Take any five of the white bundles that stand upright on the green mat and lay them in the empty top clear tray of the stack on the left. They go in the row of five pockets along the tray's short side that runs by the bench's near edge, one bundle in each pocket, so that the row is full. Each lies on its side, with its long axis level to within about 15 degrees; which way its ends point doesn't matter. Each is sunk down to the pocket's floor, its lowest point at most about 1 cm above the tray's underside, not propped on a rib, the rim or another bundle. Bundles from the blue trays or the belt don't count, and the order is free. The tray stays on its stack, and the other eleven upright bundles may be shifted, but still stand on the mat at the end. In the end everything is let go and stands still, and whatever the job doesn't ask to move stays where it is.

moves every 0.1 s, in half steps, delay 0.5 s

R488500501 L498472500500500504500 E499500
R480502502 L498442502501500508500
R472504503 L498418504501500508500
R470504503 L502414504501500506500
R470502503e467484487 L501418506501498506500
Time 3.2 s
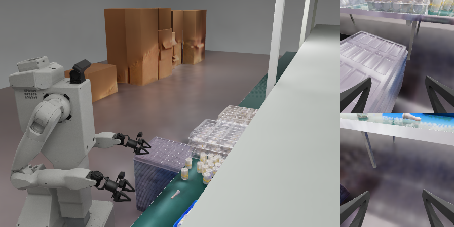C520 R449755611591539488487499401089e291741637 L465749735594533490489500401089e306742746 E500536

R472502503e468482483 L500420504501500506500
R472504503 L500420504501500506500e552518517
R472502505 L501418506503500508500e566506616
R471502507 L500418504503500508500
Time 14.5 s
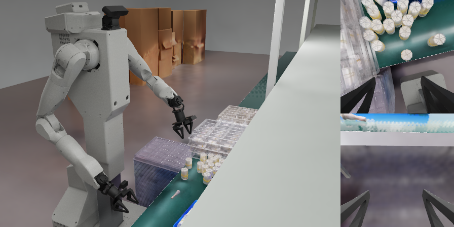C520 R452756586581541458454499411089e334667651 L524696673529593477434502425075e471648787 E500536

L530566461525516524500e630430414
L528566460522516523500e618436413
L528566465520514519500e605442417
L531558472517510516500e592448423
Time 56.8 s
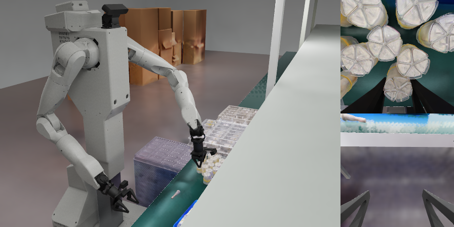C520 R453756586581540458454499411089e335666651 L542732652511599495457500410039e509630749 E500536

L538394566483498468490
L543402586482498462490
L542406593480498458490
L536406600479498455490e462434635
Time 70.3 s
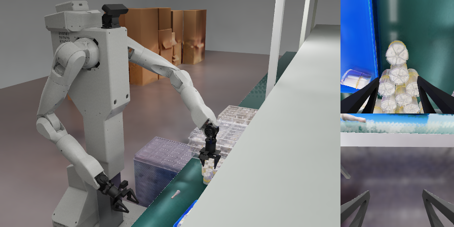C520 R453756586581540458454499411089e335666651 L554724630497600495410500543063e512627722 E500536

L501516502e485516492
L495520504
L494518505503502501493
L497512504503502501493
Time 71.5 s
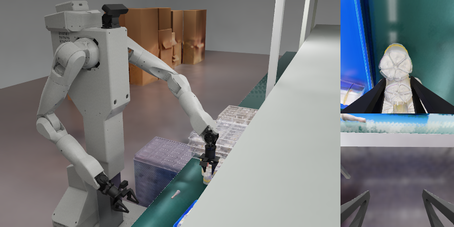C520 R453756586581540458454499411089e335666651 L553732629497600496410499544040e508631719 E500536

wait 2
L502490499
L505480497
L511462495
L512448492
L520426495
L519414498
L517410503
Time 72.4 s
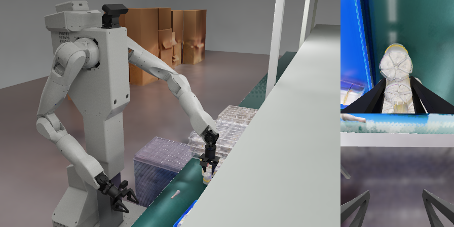C520 R453756586581540458454499411089e335666651 L553732629496600496410498544040e509631719 E500536

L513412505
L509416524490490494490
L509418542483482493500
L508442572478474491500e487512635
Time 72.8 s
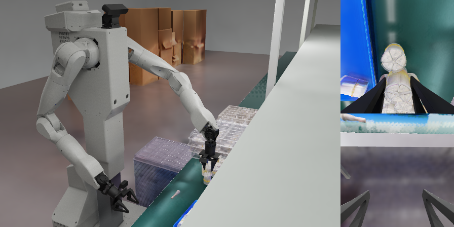C520 R453756586581540458454499411089e335666651 L552722628495600496411497545040e512627722 E500536

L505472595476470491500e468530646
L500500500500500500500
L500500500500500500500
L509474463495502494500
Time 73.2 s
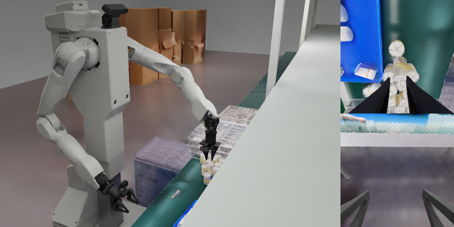C520 R453756586581540458454499411089e335666651 L553705628499599489409504541027e515623732 E500536

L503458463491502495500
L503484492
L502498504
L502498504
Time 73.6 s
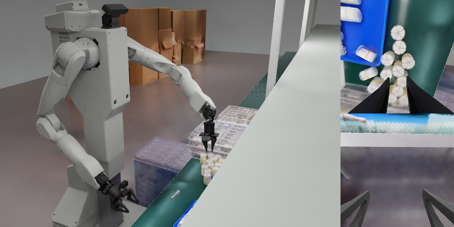C520 R453756586582540458455499411089e335666650 L555706640503599485405508530028e513625747 E500536

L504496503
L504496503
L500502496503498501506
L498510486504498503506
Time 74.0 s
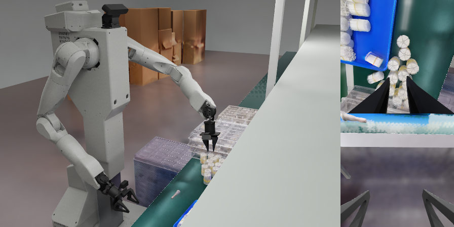C520 R453756586582540458454499411089e335666650 L555700634505598479406512532028e513624744 E500536

L491522471509496505513
L481526451510498506511
L476530434512498507521
L480530434512498507516
L486522447509498505509
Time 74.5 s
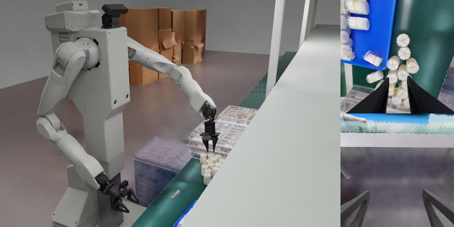C520 R453756586582540458454499411089e335666650 L556702635505598482405511530032e513625741 E500536

L491520462505498502508
L497524479504498500507
L499526487
L496522486503500501500
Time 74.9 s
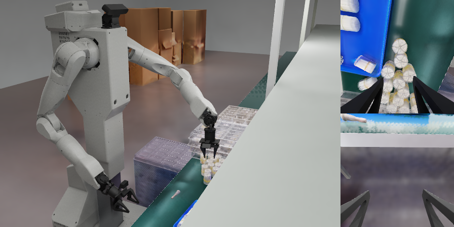C520 R453756586582540458454499411089e335666650 L552710627500600491404502528056e513627731 E500536

L491518486
L491514485501500502500
L493508490
L494508492
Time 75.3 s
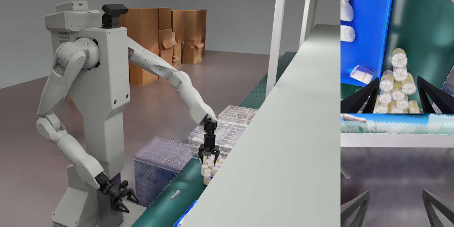C520 R453756586582540458454499411089e335666650 L552714622499600494404500526063e511628721 E500536

L496510495
L496514495
L495512494
L494504492
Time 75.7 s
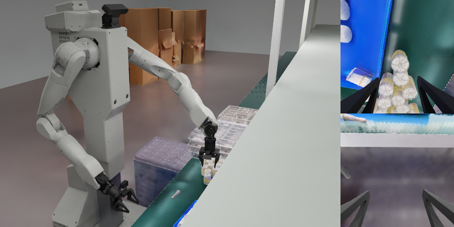C520 R453756586582540458454499411089e335666650 L551718621498600495403499526063e510629718 E500536

L494498492
L496496491
L497496493
L497496493
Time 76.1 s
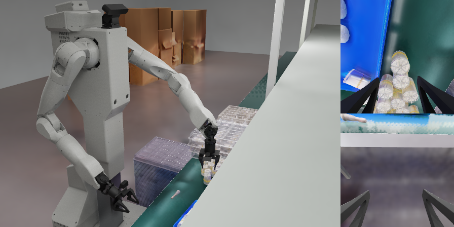C520 R453756586582540458454499411089e335666650 L552720621498600495403499525063e509630717 E500536

L497496493
L498496496
hold
hold
hold
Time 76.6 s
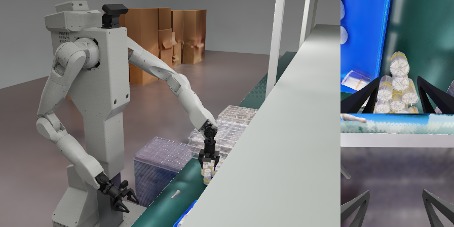C520 R453756586582540458454499411089e335666650 L551721621498600495403499526063e509630716 E500536

L496512497502502499500
L493526494
L493534494
L489536496
L494530501
L496520502
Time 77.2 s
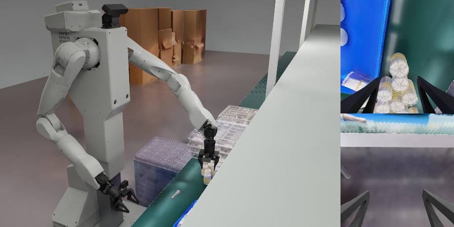C520 R453756586582540458454499411089e335666650 L551721620498600495404499526063e508631715 E500536

L498516501
L498514501
L498516501
L496514500
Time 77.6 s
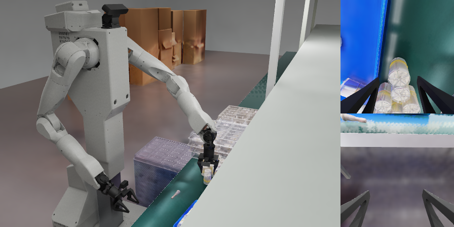C520 R453756586582540458454499411089e335666650 L550727619498600495404499527063e506633713 E500536

L496512500501500502494
L496510500501500502494
L497506499500500500467
L497502499500502500471
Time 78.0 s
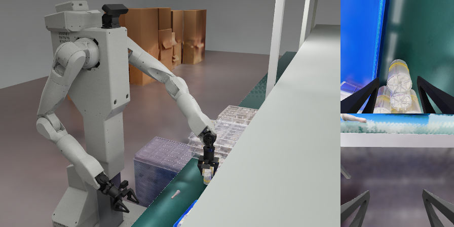C520 R453756586582540458454499411089e335666650 L551730620498600495404500527063e505634711 E500536

L498502501500500500485
L496500500500500500489
L497500499500500500489
L498502501500500500489
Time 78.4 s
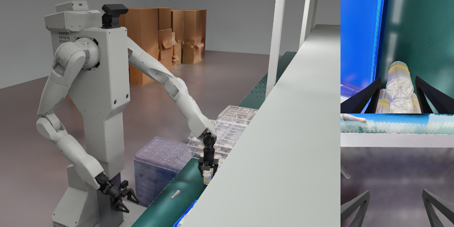C520 R453756586582540458454499411089e335666650 L550732619498600496404499527044e504635710 E500536

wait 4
L501490497
L504480494
L507464492
L512446488
L516424486
L521412492
L520408500
L515410504
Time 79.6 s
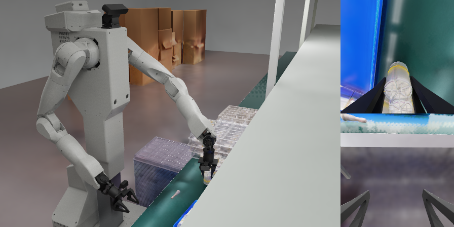C520 R453756586582540458454499411089e335666650 L549731619498600496404499528040e505634710 E500536

L513414527491490495490
L512418549485482492490
L514444582481476492490
L509476604481474492490e500502650
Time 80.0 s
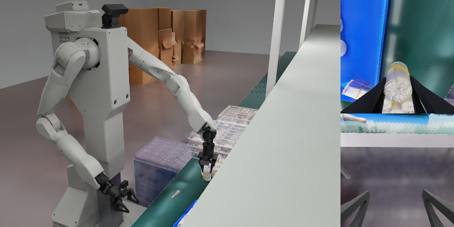C520 R453756586582540458454499411089e335666650 L549718616497600495404499528040e508630714 E500536

L502498592485480496490e516466618
R503494501e496500502 L497490588485480496490e511468617
R505492502e491508504 L515466577480480490490e493496616
R499506503 L521462554481482489490
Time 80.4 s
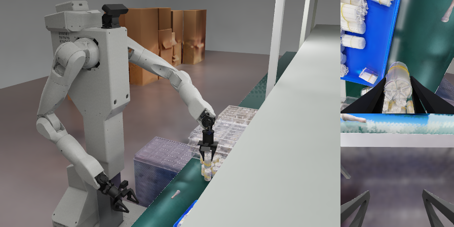C520 R453756586581540458454499411089e335665650 L550701618504599485402507520040e512626727 E500536

R491518504 L507490574484482494490
R496506502 L490510587483480497490
L482506570486484498490
L496500575486482493490e467498589
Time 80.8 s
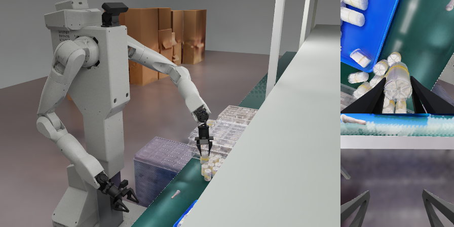C520 R455752585582538457454499411089e335664650 L550700632511595473401513505040e511626748 E500536

L500490575480480492490e465488594
L501484564482486495490
L509490575485482492490
L504494578481478493490
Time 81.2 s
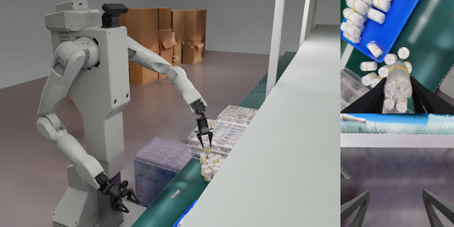C520 R453755585582539458454499411089e335665650 L550698645520591463402518491040e504628765 E500536

L489496561483486497490
L493504570487486495490e468476568
L505494575482480491490e465470572
L501486559484484494490
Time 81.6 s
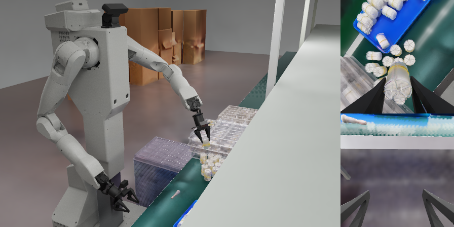C520 R453755585582539458454499411089e335665650 L552695656532584455406523475040e497628781 E500536

L504492569486484493490
L501494572480480492490
L495494560484486494490
L498502570487486495490
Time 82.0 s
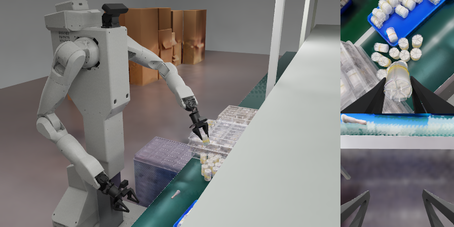C520 R453755585582539458454499411089e335665650 L551693667542574448411522460040e489625793 E500536

L505490571480480492490
L505488557485484492490
L498500565487486495490
L501492568480482492490
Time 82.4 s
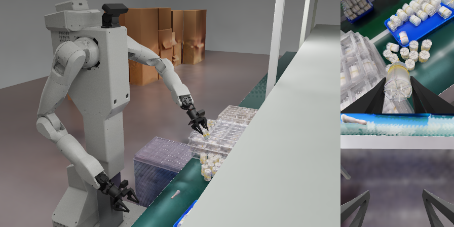C520 R453755585582539458454499411089e335665650 L551691679552566445418521447040e483620803 E500536

L499492558486484493490
L500498566487484495490
L505488566478482491490
L503486554483486492490
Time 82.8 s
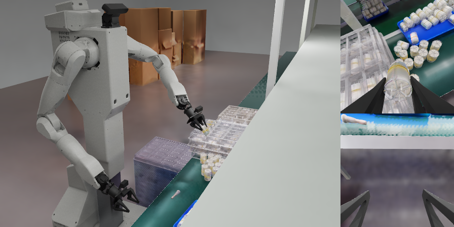C520 R453755585582539458454499411089e335665650 L552689690562555444426517435040e478614811 E500536

L501496564488486494490
L503490563482482491490e481480520
L502492556485484492490e482484518
L497512550489488496490
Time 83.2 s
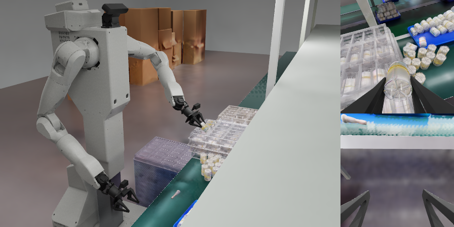C520 R453755585582539458454499411089e335665650 L552687702573543446437511423040e474609817 E500536

L496522539490492498490
L504520531491492495490
L504514522494494496490
L502512514495496498490
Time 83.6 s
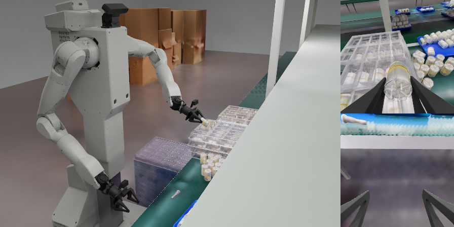C520 R453755585582539458454499411089e335665650 L553685713581533451447505416040e471605820 E500536

L502510510495498498490
L503506505
L504510503
L504510498
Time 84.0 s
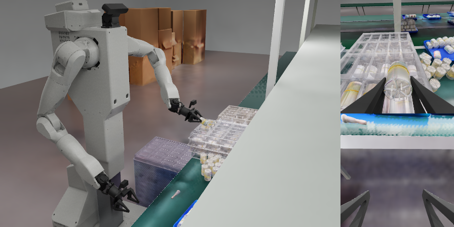C520 R453755585582539458454499411089e335665650 L552688720584529455452501412040e469605821 E500536

L503512496
L502510495
L502504495
L503498496
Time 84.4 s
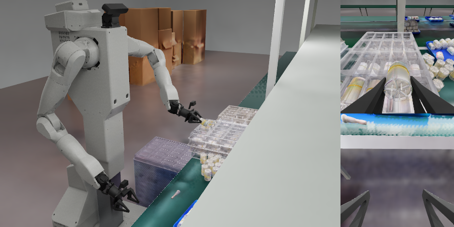C520 R453755585582539458454499411089e335665650 L552690722585527455454500411040e468606821 E500536

L503496496
L503498496
L504498498
hold
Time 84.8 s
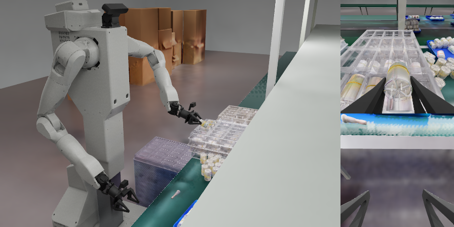C520 R453755585582539458454499411089e335665650 L552693722585528456454499411040e468608821 E500536

hold
L504510498
L505518496501500497490
L505524496
L498526492
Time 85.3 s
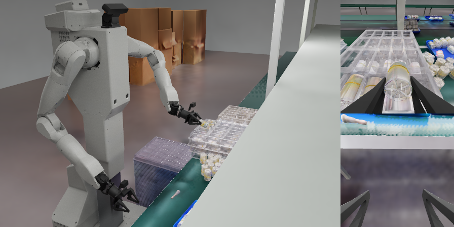C520 R453755585582539458454499411089e335665650 L552693722585527455453499412040e468608820 E500536

L500522496
L501512497
L501510497
L501514497
L501518497
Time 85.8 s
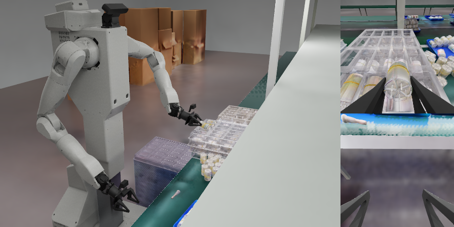C520 R453755585582539458454499411089e335665650 L553696722585527455453500412040e467611819 E500536

L498514496
L500508496
L500508496
L501506497498500501519
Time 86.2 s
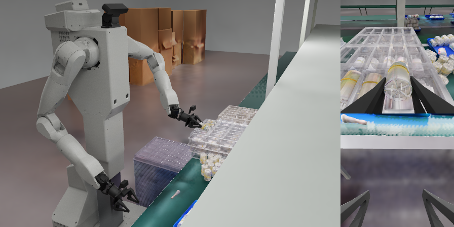C520 R453755585582539458454499411089e335665650 L553698722585526455453501412040e467613819 E500536

L500504496498500501519
L501502497500500500514
hold
hold
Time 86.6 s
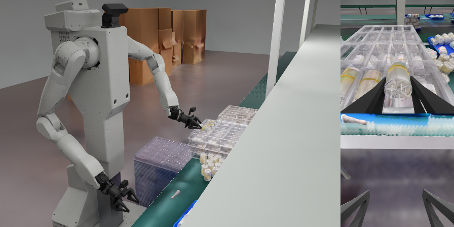C520 R453755585582539458454499411089e335665650 L553700722585527455453500412040e467614818 E500536

L501504497
L499504498
hold
hold
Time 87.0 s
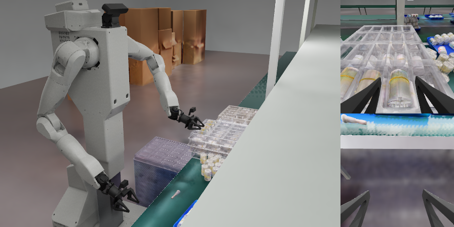C520 R453755585582539458454499411089e335665650 L553700722585526454453500412057e467615818 E500536

hold
hold
L501492497
L499482494503502501500
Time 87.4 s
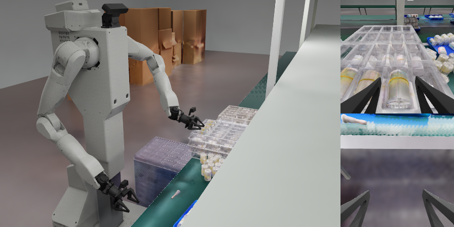C520 R453755585582539458454499411089e335665650 L553700721585526454453500412057e467614818 E500536

L501462488505504502507
L504446489505506502507
L507462468515516504505
L507484446525524506500
L507494430525528506500
L503496423523528507500
L502502424526528508500
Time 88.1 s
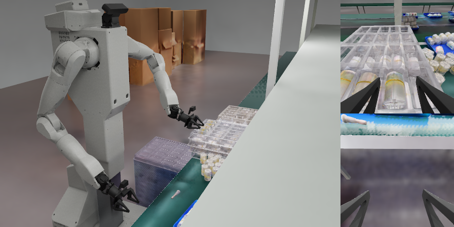C520 R453755585582539458454499411089e335665650 L551696719583529453451501413062e468612818 E500536

L502504424526528508500
L503502423524528509500
L505504422524528509500
L507506421525526506500
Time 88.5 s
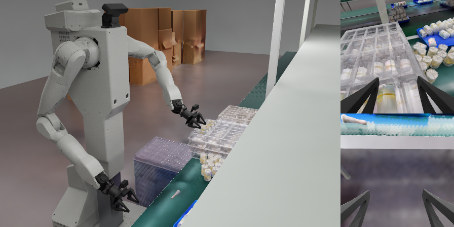C520 R453755585582539458454499411089e335665650 L553694708572543446436514425063e472610817 E500536

L510508422525526506500e529550449
L505510418524528509500
L505512418524526509500
L506512420526526508500
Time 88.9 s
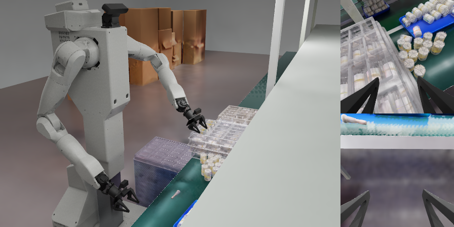C520 R453755585582539458454499411089e335665650 L551697694557559442420521443063e476616811 E500536

L510506418523526507500
L514496445512516503500
L514498445512516503500
L507514446523522507500
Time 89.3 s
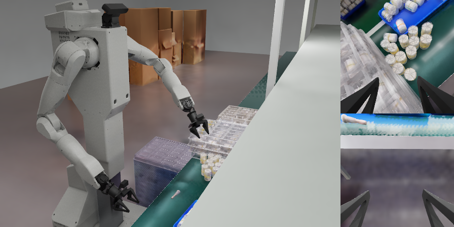C520 R453755585582539458454499411089e335665650 L551701680541573446410524465063e483623801 E500536

L511510457517514503500
L513494434512516501500
L505504431520524506500
L511506453517516503500
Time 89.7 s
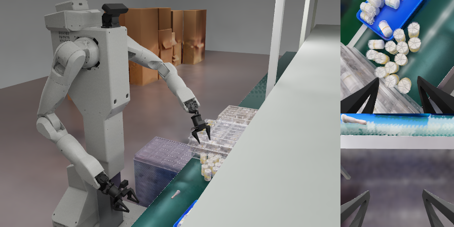C520 R453755585582539458454499411089e335665650 L551702668529582450404524483063e492627789 E500536

L512496437515518504500e548488424
L508504432520524506500
L513508454519516502500e544484428
L514496431515518504500e545482412
